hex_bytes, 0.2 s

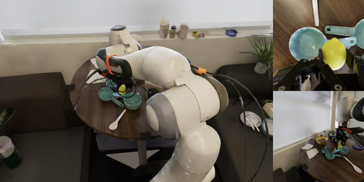R -67 793 800, 2 100 -1, -85 2 52, 46. Camera 897, 0 71 70, 100 0 0

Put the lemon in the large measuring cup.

7C07577ED800800800ED4
